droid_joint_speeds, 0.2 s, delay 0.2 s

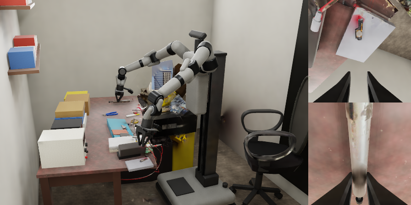R joints -39 58 -38 -64 -105 -59 -2, 431 -475 35, 17 -4 -98, 21 98 0, 20. L joints -69 39 -80 -35 -64 -44 -13, 526 435 113, 31 15 -94, -43 90 0, 22. Camera 925 1694 822, -33 -88 -34, -94 35 0

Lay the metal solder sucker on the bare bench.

[0.02, -0.08, 0.03, 0.08, -0.10, 0.00, 0.04, 1.00, 0.00, 0.00, 0.00, 0.00, 0.00, 0.00, 0.00, 0.75]
